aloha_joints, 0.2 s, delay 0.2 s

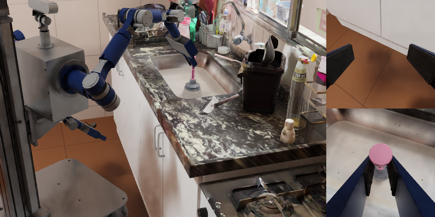R joints 35 99 89 48 -5 46 21, 691 -237 42, 52 -9 -85, -17 -99 0, 19. L joints -103 -103 60 -30 42 -8 -10, 567 392 -581, 73 3 -68, 2 -100 -2, 86. Torso joints 335. Base. Camera -873 -1632 903, 62 63 -47, 71 -70 0
[-1.791, -1.801, 1.040, -0.528, 0.736, -0.148, -0.168, 1.00, 0.615, 1.730, 1.555, 0.840, -0.089, 0.808, 0.363, 0.22, 0.335, 0.000, 0.000, 0.000]

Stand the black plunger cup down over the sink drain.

[-1.791, -1.801, 1.040, -0.528, 0.736, -0.148, -0.168, 1.00, 0.610, 1.730, 1.555, 0.848, -0.089, 0.795, 0.363, 0.00, 0.335, 0.000, 0.000, 0.000]
